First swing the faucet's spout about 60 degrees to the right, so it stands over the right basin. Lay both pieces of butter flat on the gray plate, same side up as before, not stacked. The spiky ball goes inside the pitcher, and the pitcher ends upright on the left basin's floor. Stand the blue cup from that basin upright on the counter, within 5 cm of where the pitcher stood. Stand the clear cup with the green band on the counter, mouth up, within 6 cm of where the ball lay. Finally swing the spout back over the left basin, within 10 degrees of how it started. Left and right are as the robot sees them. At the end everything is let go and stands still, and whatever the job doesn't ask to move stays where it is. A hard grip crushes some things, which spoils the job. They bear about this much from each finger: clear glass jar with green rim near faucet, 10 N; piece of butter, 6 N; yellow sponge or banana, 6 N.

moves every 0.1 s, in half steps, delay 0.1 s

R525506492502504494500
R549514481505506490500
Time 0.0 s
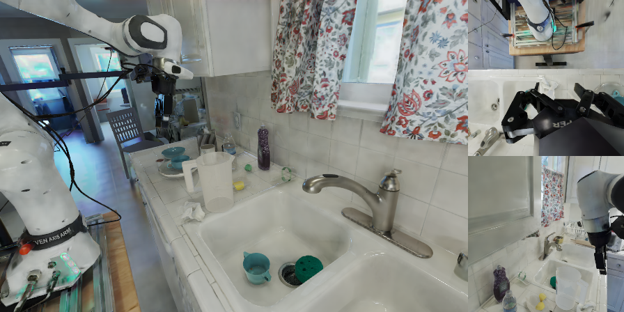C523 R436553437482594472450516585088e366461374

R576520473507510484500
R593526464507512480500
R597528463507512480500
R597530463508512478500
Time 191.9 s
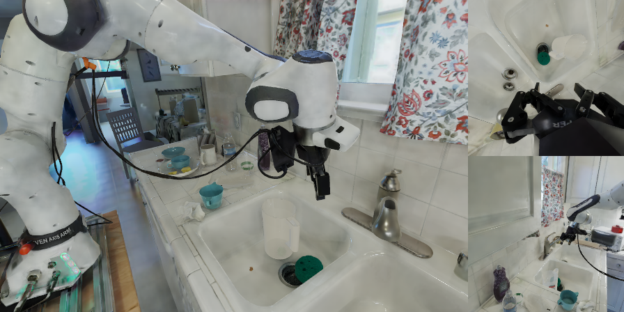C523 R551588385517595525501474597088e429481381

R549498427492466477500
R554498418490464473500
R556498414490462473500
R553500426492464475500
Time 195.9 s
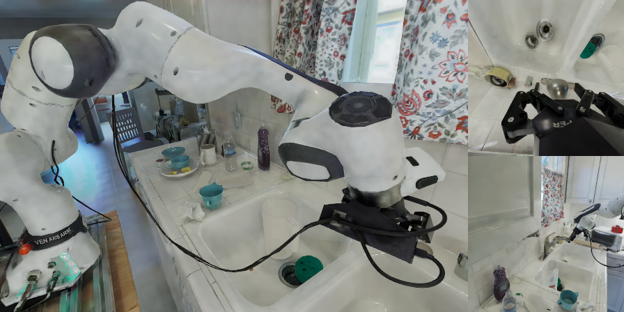C523 R577596349543586527435508576088e443498362

R496500502
R496500502
R496500502
R496500502
R496500502
R496500502
R496500500
R496500500
R496500500
R477500514500510502482
R458500527500518504482
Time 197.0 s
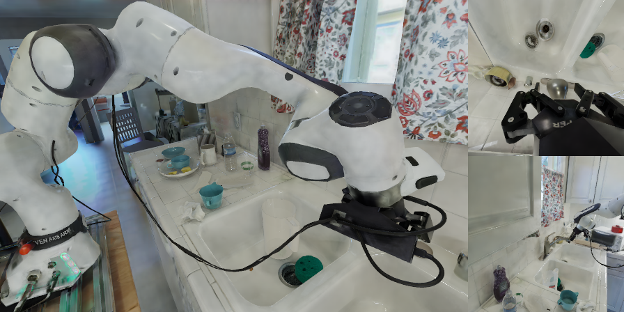C523 R577596349543586527436508576085e442497363

R439498548500528504485
R423494563502536504500
R423492563504534504500
R418490577506534506500
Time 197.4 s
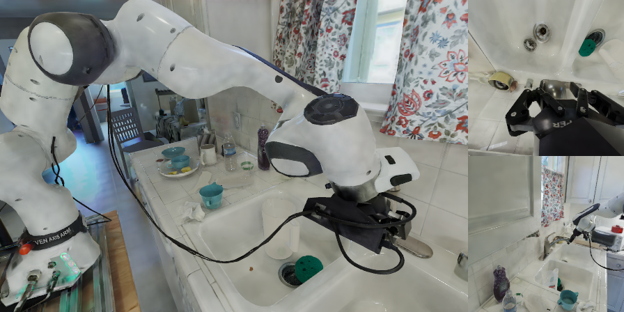C523 R571597354547586520447509585070e439492368

R418490586508536507500
R426490585506534504500
R431490593506534504500
R437490600508536503500
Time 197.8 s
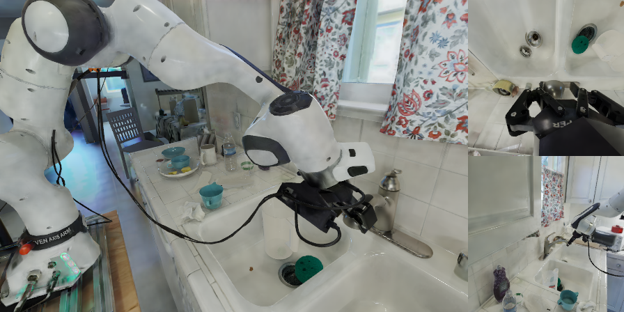C523 R562597363548587513462507592070e434485375

R447490595508532503500
R455490599508534503500
R461490604506536502500
R469492594506532500500
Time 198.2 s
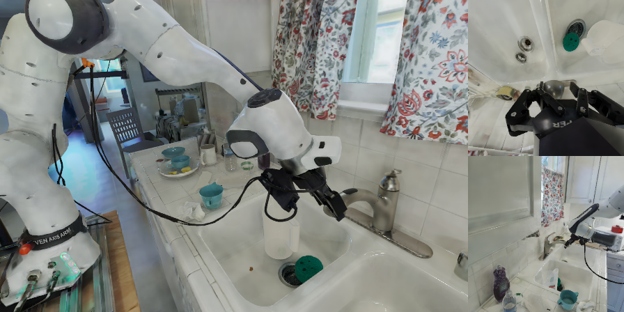C523 R556597375549587507479503598070e429482383

R477492595504530500500
R484492587504528500500
R491492578504526500500
R495492568502522498500
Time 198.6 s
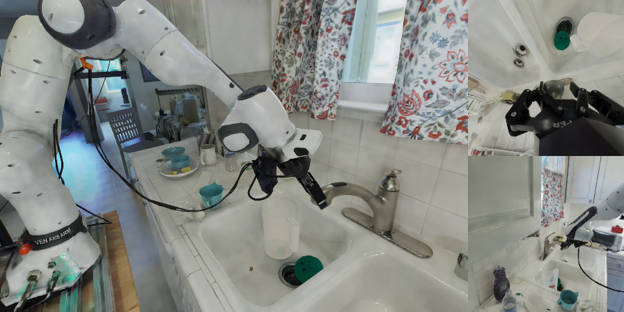C523 R552597386549587502492502600070e426480391

R501494548502516498500
R505498538500514498500
R510500533500512498500
R510502531498510500500
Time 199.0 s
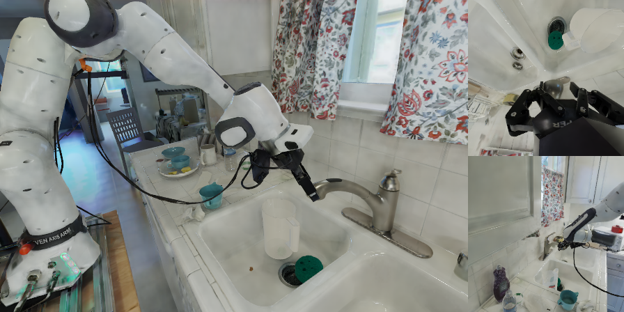C523 R551596392549587500501500600070e424480397

R510502535498508500500
R509502537500508500500
R509502539500508500500
R511502537500508500500
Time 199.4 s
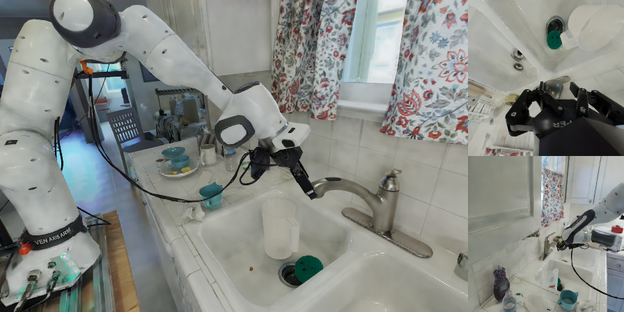C523 R551595395550587497505500600070e423481401

R512504531
R512504527
R513504521
R513504519
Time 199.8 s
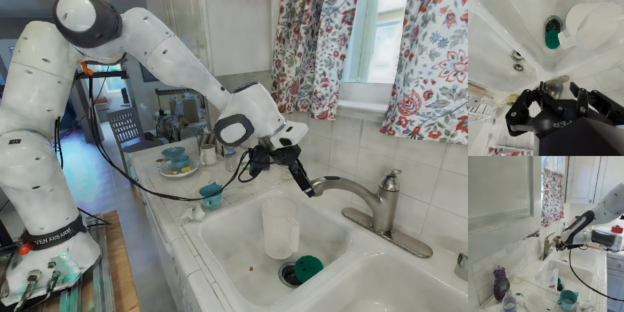C523 R550595397550587496508500600070e422481403

R513504519
R513504519
R513504517
R513504515
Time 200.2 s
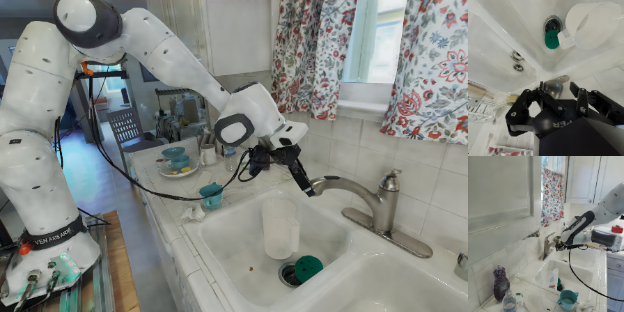C523 R551596398550587496509500600070e422482403

R511502509
R508502505
R504500500
hold
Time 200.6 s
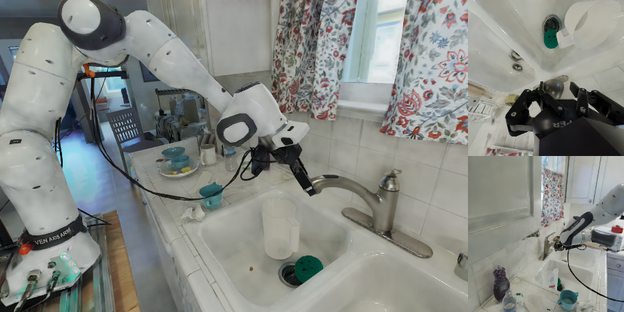C523 R552596400550587496508500600070e423483404

hold
R498498496
R498498496
R498498496
R498498496
R498498496
R496498496
R496500496
R496500498
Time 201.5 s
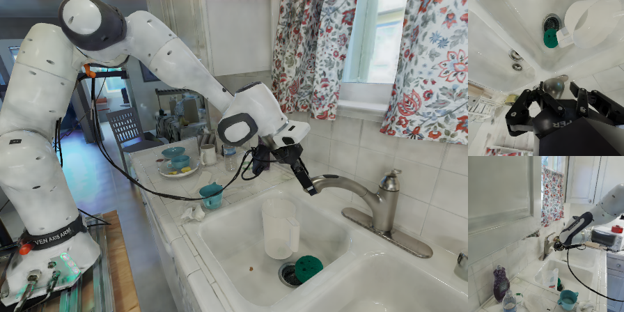C523 R553596399550587496508500600070e423483404

R496500498
R496500500
R496500502
R496500502
R482478499500498500518
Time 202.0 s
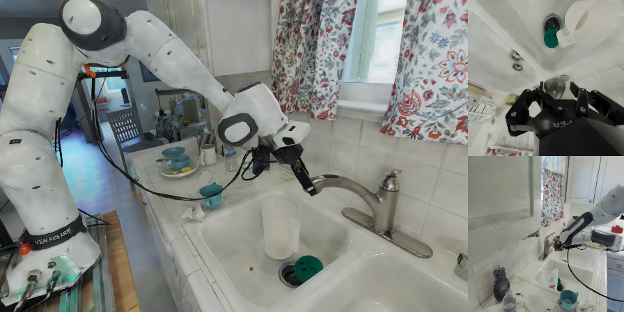C523 R553596399549587495509500600070e423483404

R470458498500496500518
R448424496500496500515
R428400499502496502506
R403388505
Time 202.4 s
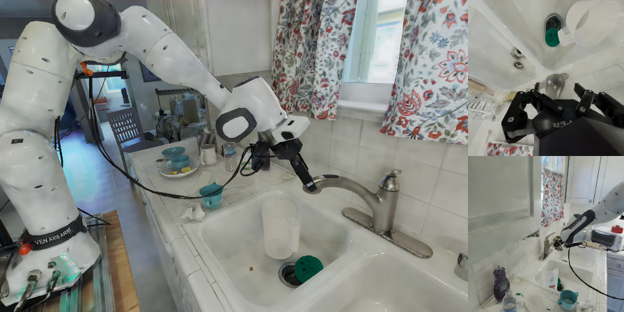C523 R551588398550586494507502600088e417478402

R385388512506500502500
R377400515508500503500
R395440517510500503500
R412456526512498505500
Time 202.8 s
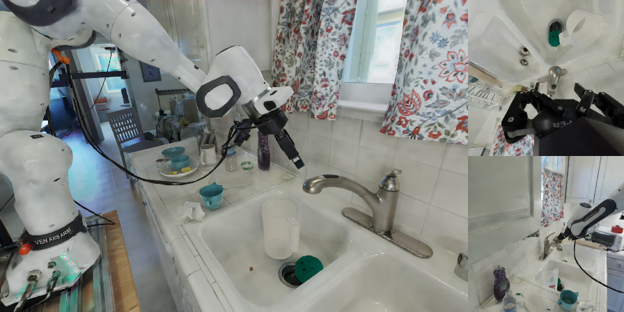C523 R539570397551585492507505600088e403468395

R426476521512498505500
R445486516510500503500e476478358
R443480518512500503500e476488326
R439466516514500501500
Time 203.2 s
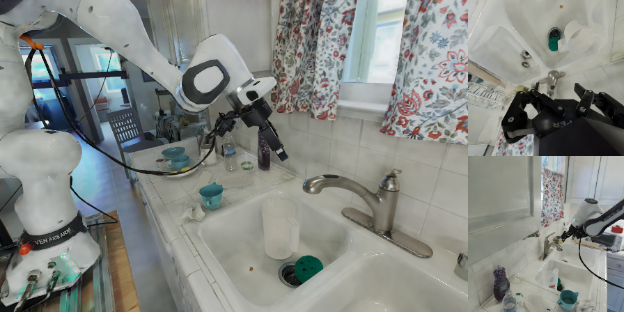C523 R530568398549587491507506600088e396463379

R457460519514498499500
R473462520514498499500
R483478517512498499500
R489492515506500500500
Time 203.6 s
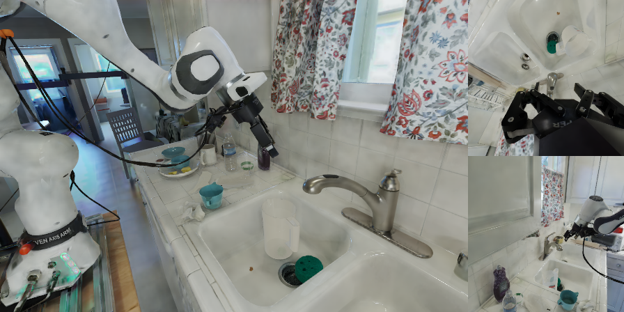C523 R526564398549587495507502600088e393463364

R491500515
R495502514
R497500510
hold
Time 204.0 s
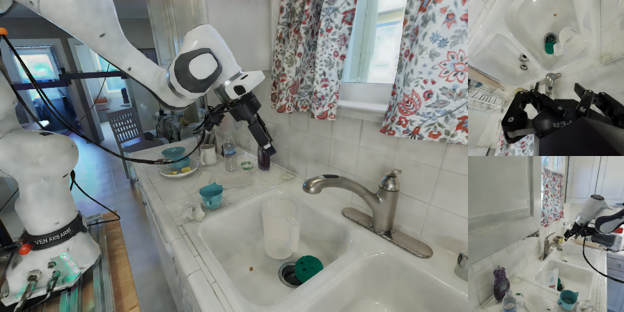C523 R524563400549587497507500600088e393463362

hold
hold
hold
hold
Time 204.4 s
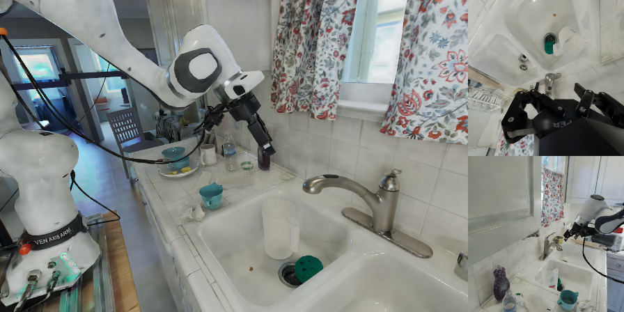C523 R524563400549587497507500600088e393463362

hold
hold
hold
hold
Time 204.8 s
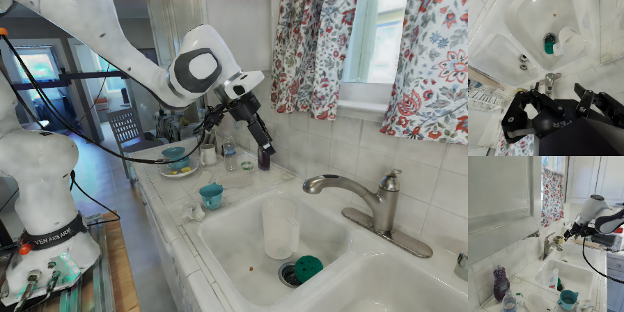C523 R524563400549587497507500600088e393463362

hold
hold
hold
hold
